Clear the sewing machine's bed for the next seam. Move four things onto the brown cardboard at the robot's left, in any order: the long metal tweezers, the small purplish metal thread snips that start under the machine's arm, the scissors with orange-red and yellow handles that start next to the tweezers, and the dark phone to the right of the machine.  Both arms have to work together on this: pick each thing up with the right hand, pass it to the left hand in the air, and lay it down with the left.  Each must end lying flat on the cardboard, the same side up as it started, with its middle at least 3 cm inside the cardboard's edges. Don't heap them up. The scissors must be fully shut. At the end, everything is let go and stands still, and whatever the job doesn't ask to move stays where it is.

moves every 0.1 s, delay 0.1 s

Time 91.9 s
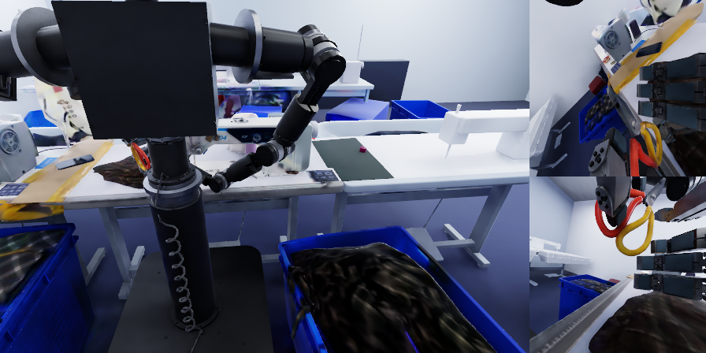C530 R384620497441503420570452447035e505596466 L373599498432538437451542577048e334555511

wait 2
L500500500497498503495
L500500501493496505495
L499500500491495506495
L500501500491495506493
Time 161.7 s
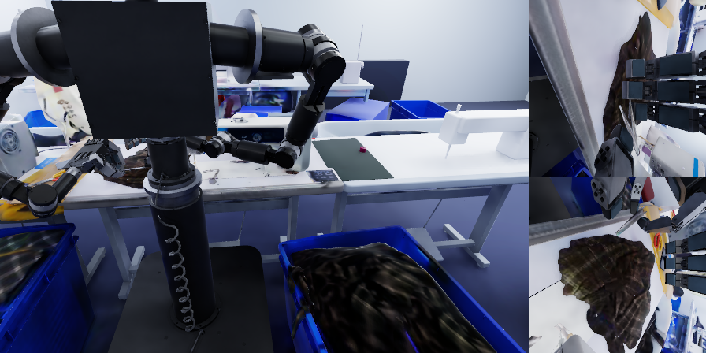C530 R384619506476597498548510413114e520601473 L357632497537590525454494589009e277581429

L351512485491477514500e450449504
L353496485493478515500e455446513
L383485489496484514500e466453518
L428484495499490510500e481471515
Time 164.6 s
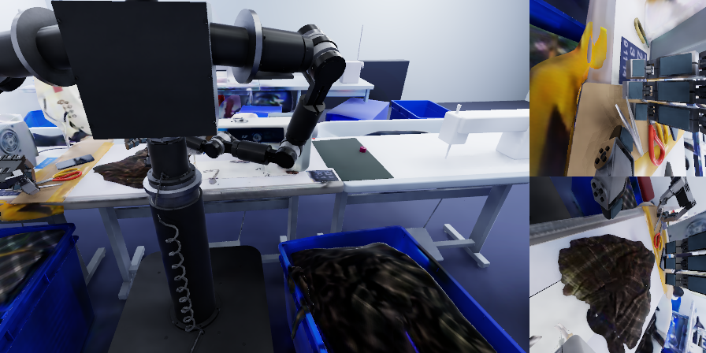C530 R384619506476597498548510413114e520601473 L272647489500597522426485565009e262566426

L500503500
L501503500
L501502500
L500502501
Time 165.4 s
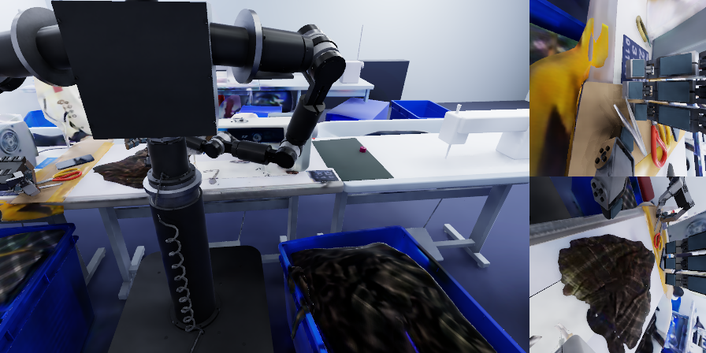C530 R384619506476597498548510413114e520601473 L272649489500597523426485565009e263567426

L500500500
L500500500
hold
hold
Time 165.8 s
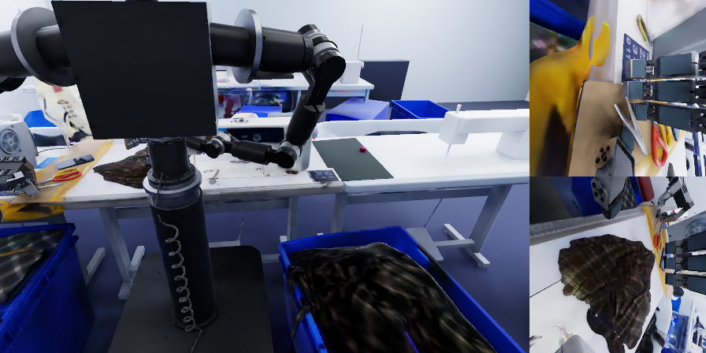C530 R384619506476597498548510413114e520601473 L273649489500597523425485565009e264568425

L500500500500500500515
L500499500500500500515
L500498500500500500518
L500498500500500500513
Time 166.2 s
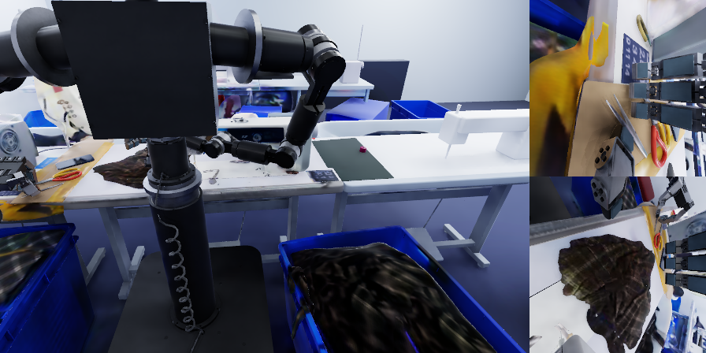C530 R384619506476597498548510413114e520601473 L272649489500597523425484565029e264568425

L500497500500500500515
L500496500500500500510
L500495500
L500495500
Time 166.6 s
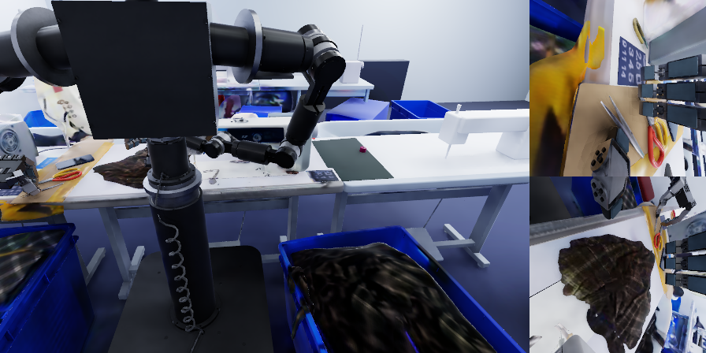C530 R384619506476597498548510413114e520601473 L272647490500597523425484565048e262566427

L500489500
L500483500
L500475500
L500470500
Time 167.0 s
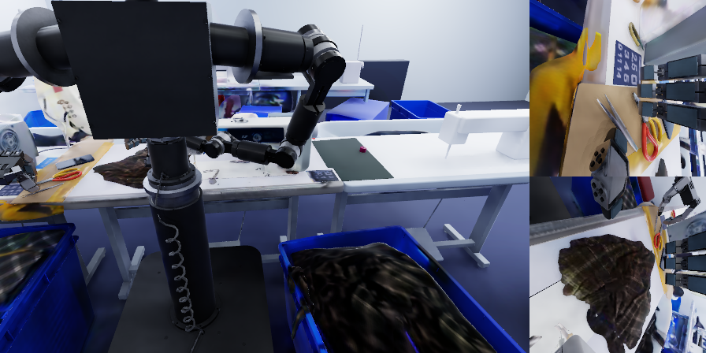C530 R384619506476597498548510413114e520601473 L273642490500597523425485565048e259563429

L500482500
L499496500
hold
hold
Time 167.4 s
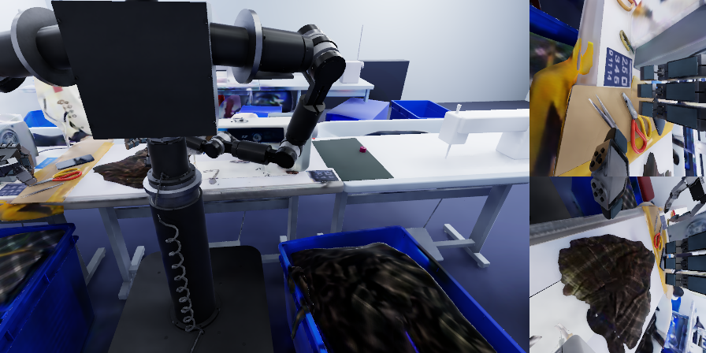C530 R384619506476597498548510413114e520601473 L273636490500597523425484565048e256558433

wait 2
R500500498499500501500e501500498
R502501491497500503500e504501494
R505503481495499505500e508503488
R508504473492499508500e511503482
R512504470490500510500e514503477
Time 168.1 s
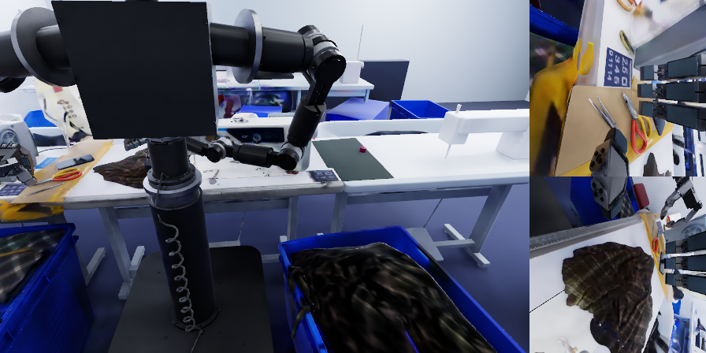C530 R385620500470595492548508413114e523602469 L272636490500597523425484565048e256558433

R517503468488502512500e517503473
R523503468487504513500e520502470
R528503471486505514500e522500468
R533502476486508513500e522498467
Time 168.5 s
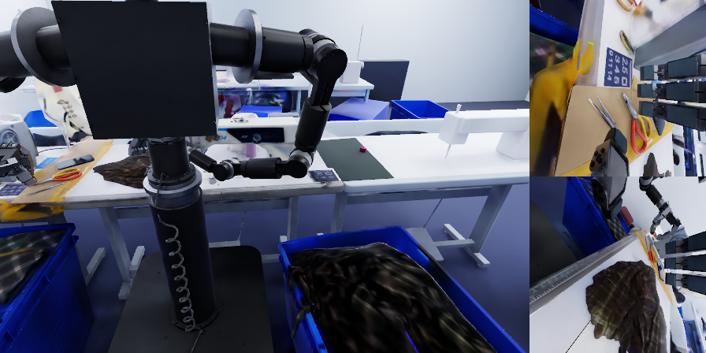C530 R393621487453585477544501410114e530603458 L272636490500597523425484565048e256558433

R539502480487511512500e523496466
R544504484487512511500e523494467
R547507488489513510500e522492469
R548508490490514508500e521491471
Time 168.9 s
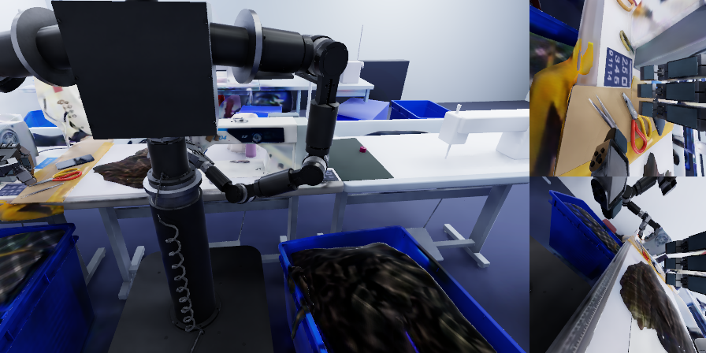C530 R410622479434570472530490405114e540601444 L272636490500597523425484565048e256558433

R547508492491514505500e519490474
R544508494493513503500e517490477
R539507494495511502500e514491482
R528505496497508502500e509494488
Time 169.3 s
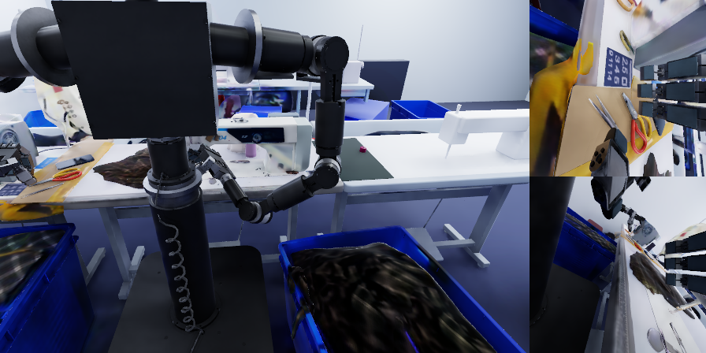C530 R429625476424562478512480403114e547597434 L272636490500597523425484565048e256558433

R516504498498505501500e505496493
R506502499e503498497
hold
hold
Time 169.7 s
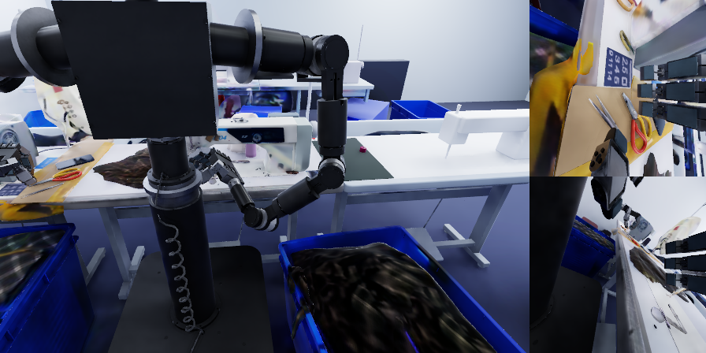C530 R436627475423561481506478403114e549595431 L272636490500597523425484565048e256558433

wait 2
R503499509498503503500e497500500
R512499532493512510500e485501498
R527500554489523518500e470500496
R542500559489531522500e462499495
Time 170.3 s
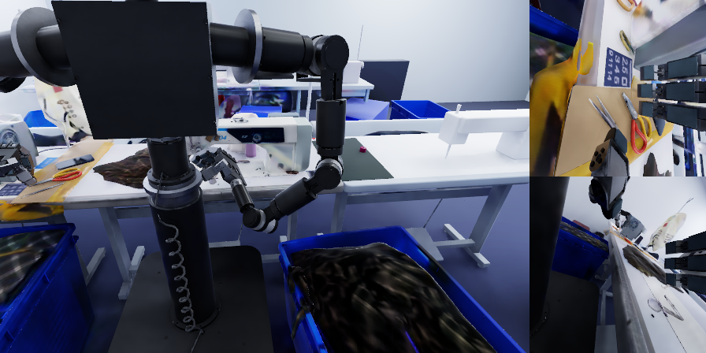C530 R440627484415551487497471404114e545595430 L272636490500597523425484565048e256558433

R551502550491533521500e461497495
R549503534494528517500e465495495
R533503517497518509500e479496497
R512502505499507503500e491498499
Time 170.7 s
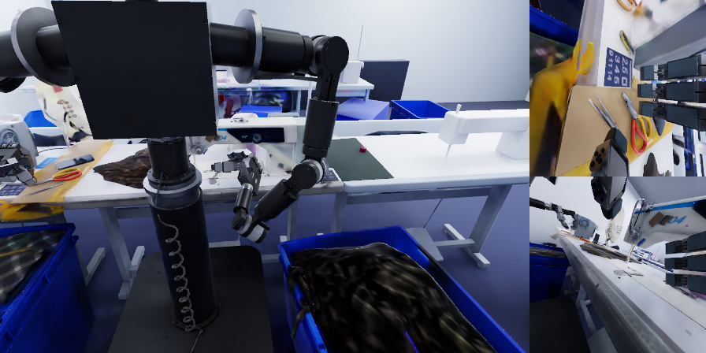C530 R460628502406526522468455416114e531594428 L272636490500597523425484565048e256558433

hold
hold
hold
hold
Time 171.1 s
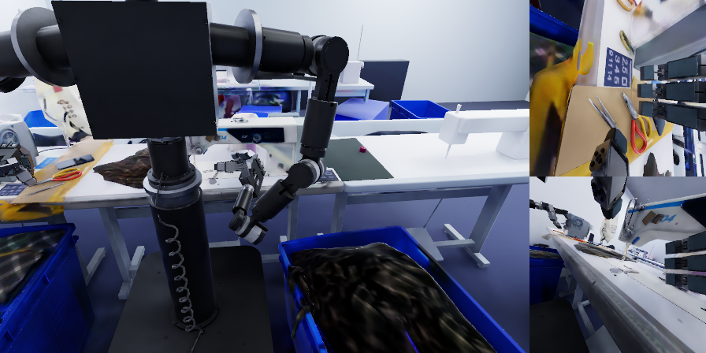C530 R461628503406524525466454418114e529594430 L272636490500597523425484565048e256558433

R494505521e495505512
R482513569501498498500e485515542
R475512604501497497500e479519564
R481503591e483512556
R492498542e491504526
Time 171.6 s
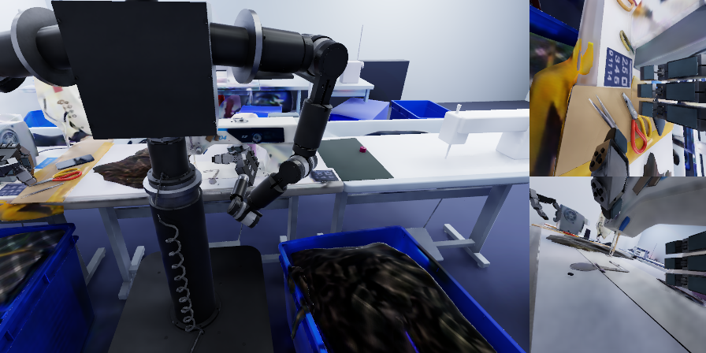C530 R453632532406526523468456416114e523599444 L272636490500597523425484565048e256558433

R499499508
hold
hold
hold
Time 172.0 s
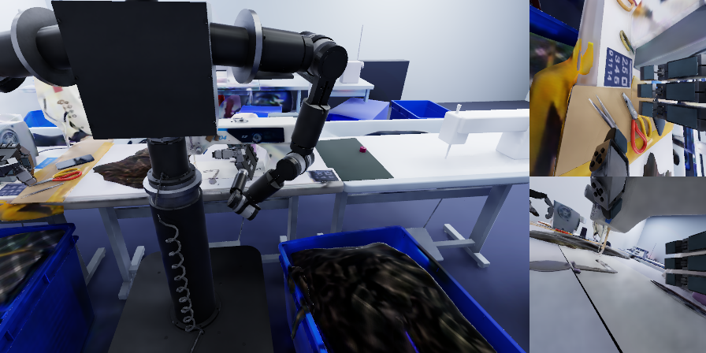C530 R453632538406526523467456416114e522600450 L272636490500597523425484565048e256558433

hold
R500501499
hold
R500501498
R501501498
R500501498
R500501497
R501501498
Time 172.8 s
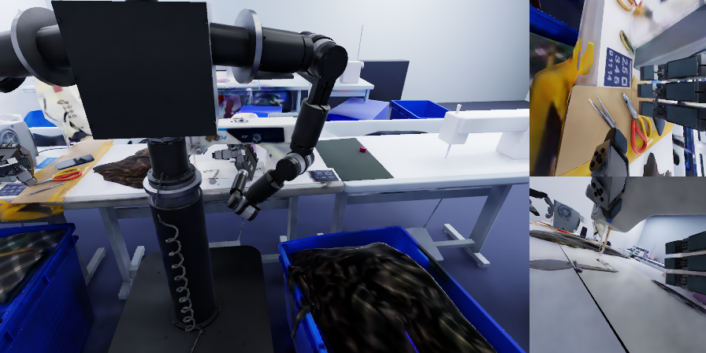C530 R453632538406526523467456417114e521600449 L272636490500597523425484565048e256558433

R501502499
R500503500
R500503500
R500502500
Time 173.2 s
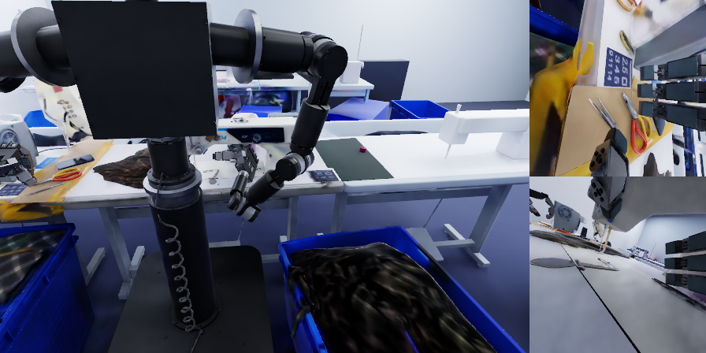C530 R453633537406526523467456416114e521600449 L272636490500597523425484565048e256558433

R500502500
R500502500
R500502500
R500503499
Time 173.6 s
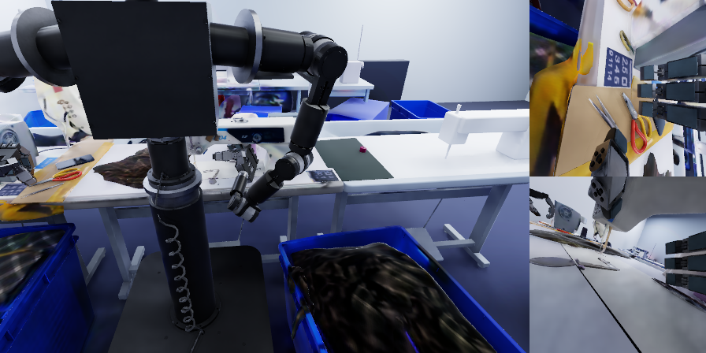C530 R453633537406525523468456416114e520600450 L272636490500597523425484565048e256558433

R500503499
R500504500
R500504500
R500500500
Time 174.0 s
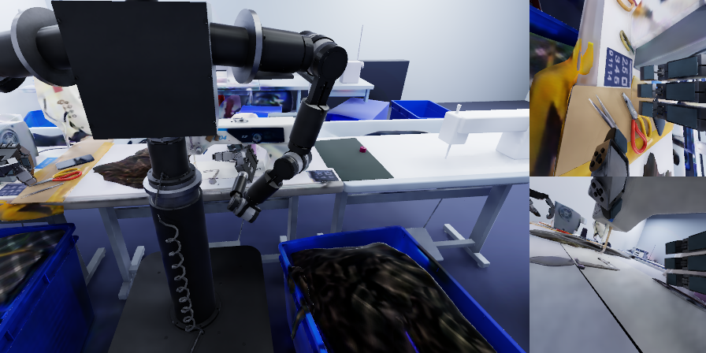C530 R453634537406525523468457416114e520600450 L272636490500597523425484565048e256558433

R500500500
R501502500
hold
hold
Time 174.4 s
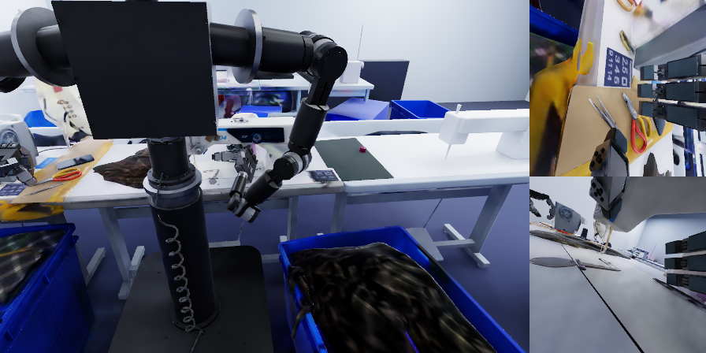C530 R452633537406525523468456416114e520600450 L272636490500597523425484565048e256558433

hold
R500501494
R500501488
R500502485500501499500
R500502485
R500500500500500500500
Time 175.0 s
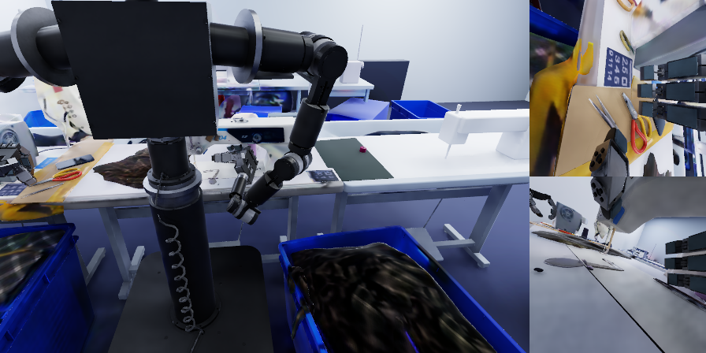C530 R453634533406525524467457416114e520599449 L272636490500597523425484565048e256558433

R500500500
R501502495
R500496499
R498500501
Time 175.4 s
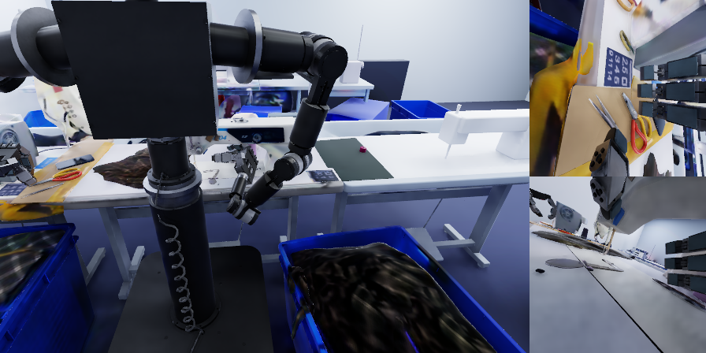C530 R453633533406525524467457416114e520599448 L272636490500597523425484565048e256558433

R500500503
hold
hold
hold
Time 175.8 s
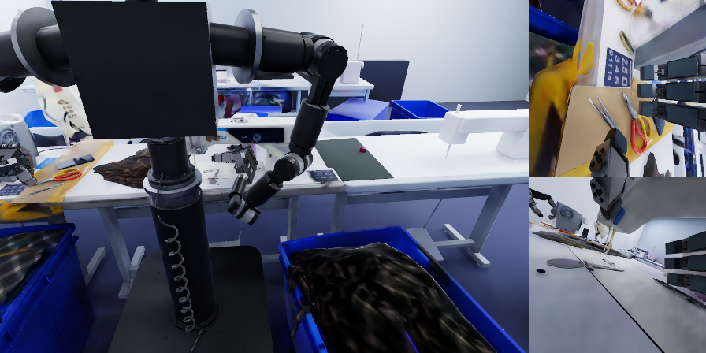C530 R453633534406525523467456416114e520599448 L272636490500597523425484565048e256558433

R499500501499500499500
R499499501
R500499501498500499500
R500499502
R499499502498501500500
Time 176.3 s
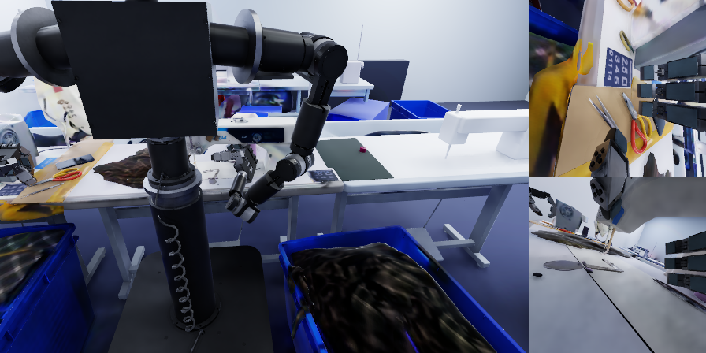C530 R452633534407527523467456417114e521599447 L272636490500597523425484565048e256558433

R499499502
R500499501499500499500
R500499501498500499500
R500500502
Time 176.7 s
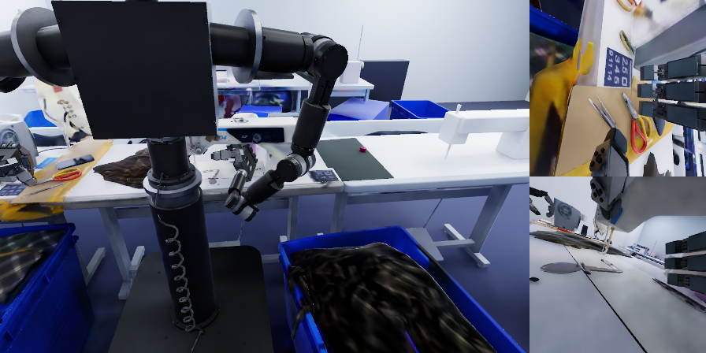C530 R452632535407529523466454418114e522599446 L272636490500597523425484565048e256558433

R499500502498500500500
R499499502498500499500
hold
R500501500
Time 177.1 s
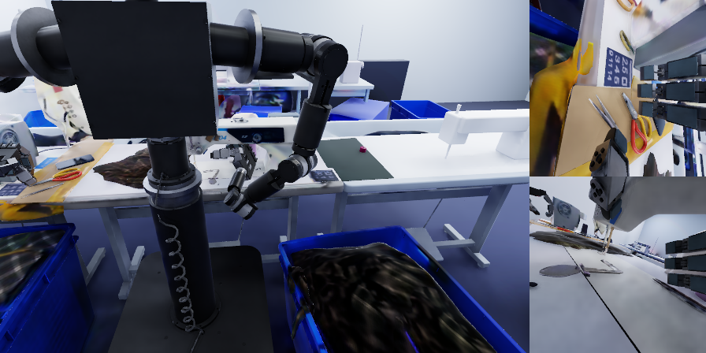C530 R452632536407530522465452419114e523599445 L272636490500597523425484565048e256558433

R500503500
R500502500
R500502500
R500503500
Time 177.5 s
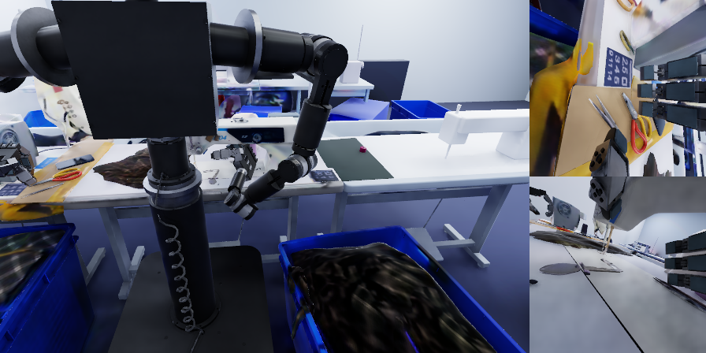C530 R452632536407530522465452419114e523599446 L272636490500597523425484565048e256558433

R500503501
R500503501
R500503500
R500503500
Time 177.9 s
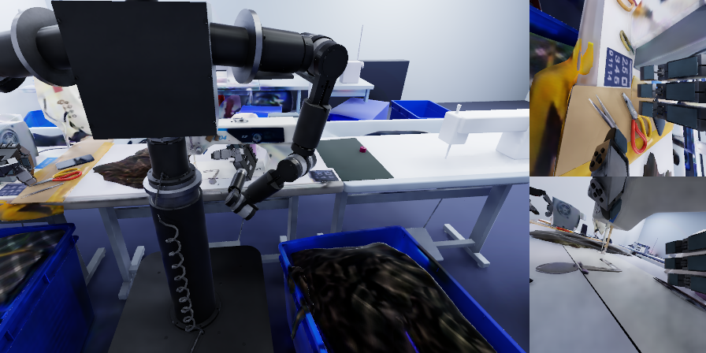C530 R452633537407529523465453419114e522599446 L272636490500597523425484565048e256558433

R500500500
hold
hold
hold
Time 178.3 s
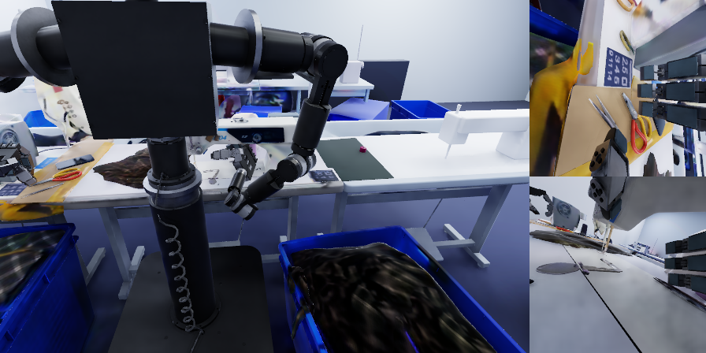C530 R452633536407530522465452419114e522599446 L272636490500597523425484565048e256558433

hold
R500502497
R500502493500500501500
R501501489
R501501487
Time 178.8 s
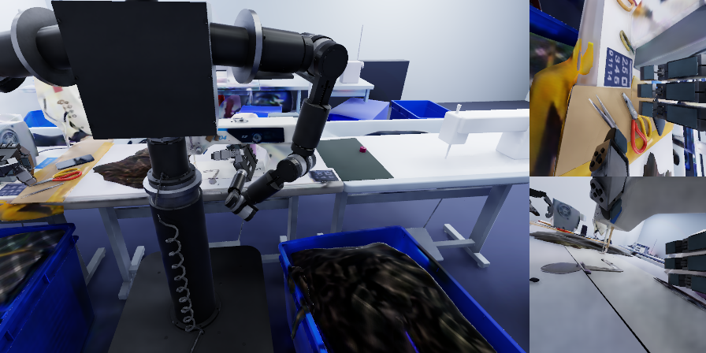C530 R452633534407528523466452419114e522599445 L272636490500597523425484565048e256558433

R501501489
R501501489
R501501487500501500500
R501501486
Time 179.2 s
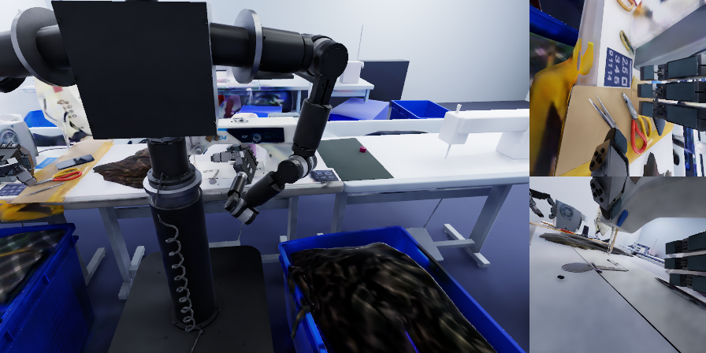C530 R453633530407528523465452419114e523598443 L272636490500597523425484565048e256558433

R502501486
R503501486
R503502487
R503501486500501499500
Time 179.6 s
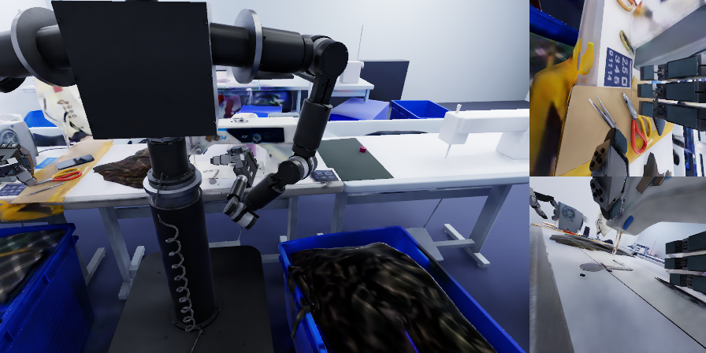C530 R454633524407528524465452419114e523597439 L272636490500597523425484565048e256558433

R504501486
R504501487
R504501487499501500500
R505501487
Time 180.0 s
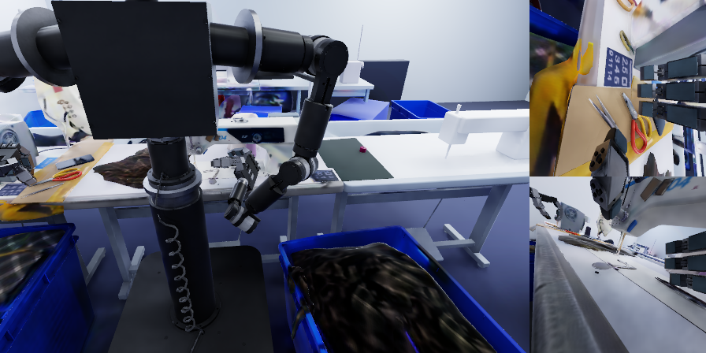C530 R455633518407528525464453420114e523596436 L272636490500597523425484565048e256558433

R506501487500501499500
R506501487
R506501488500501500500
R507502489500502500500
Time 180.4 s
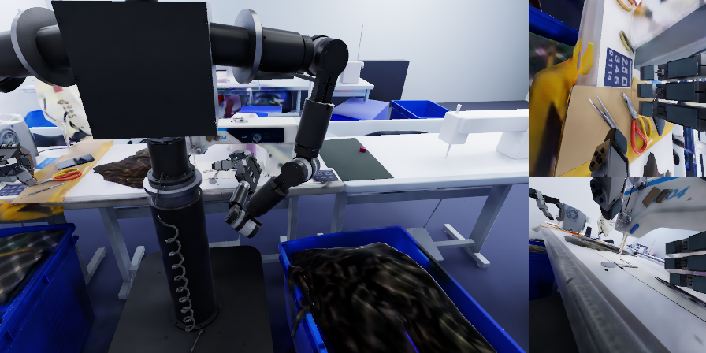C530 R457633513408528526463453420114e524595433 L272636490500597523425484565048e256558433

R508501489
R508501488499502499500
R508501488
R507501491500502500500
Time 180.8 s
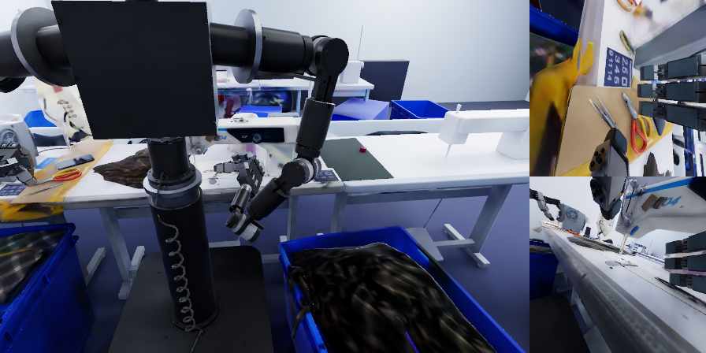C530 R460633508408528528462452421114e525594430 L272636490500597523425484565048e256558433

R508502491
R510501491500503499500
R511501491499503499500
R511501491499503500500
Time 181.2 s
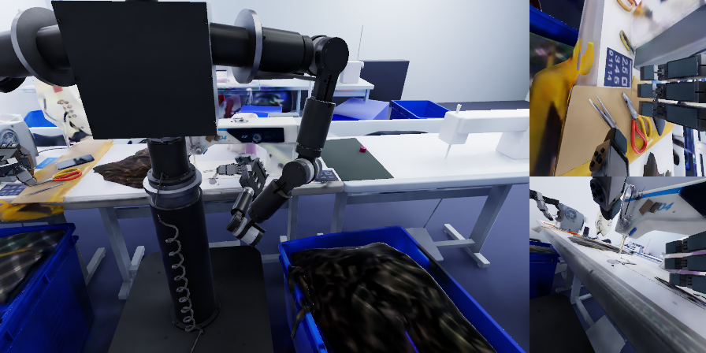C530 R464633504409528531459453422114e525593428 L272636490500597523425484565048e256558433

R508501493
R509501495500502499500
R512502494500504499500
R512502494500504500500
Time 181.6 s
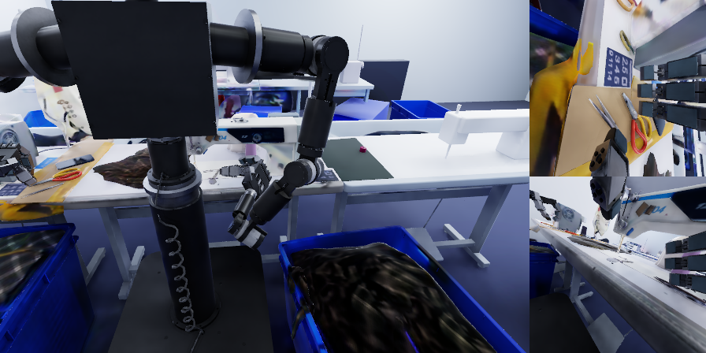C530 R468633501410528534457452424114e526592426 L272636490500597523425484565048e256558433

R511501494499504499500
R508501496
R507502498500503500500e502502502
R509501498500504500500e500502502
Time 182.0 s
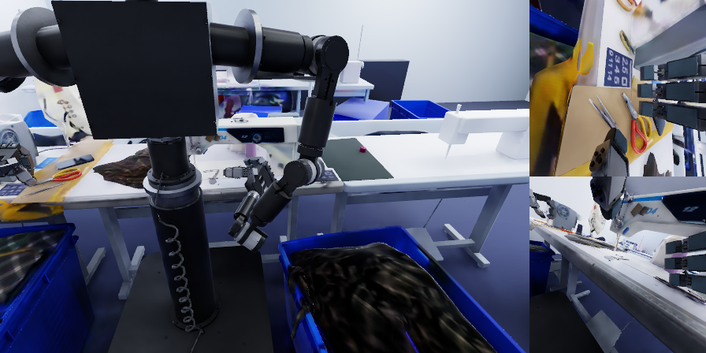C530 R472633499412528538453452426114e526591425 L272636490500597523425484565048e256558433

R509501499499504499500
R508501499499503499500
R508502499500503499500
R508502499500503500500
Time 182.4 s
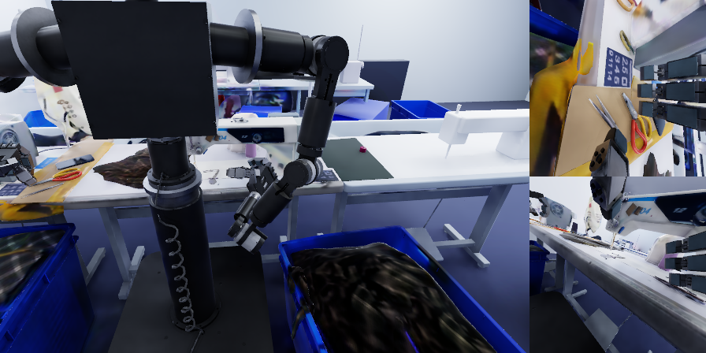C530 R475633498414528542449452428114e526592425 L272636490500597523425484565048e256558433

R506502499
R505501499499502499500
R505501500499503499500
R505502501500503499500
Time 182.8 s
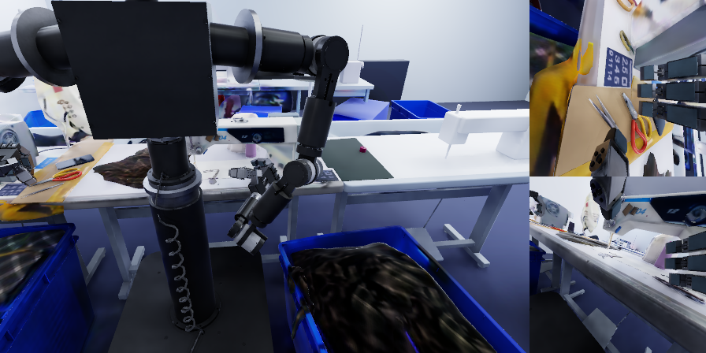C530 R478633498415528545447452430114e525591424 L272636490500597523425484565048e256558433

R504502501500503499500
R504501501
R504501500499502500500
R504501500
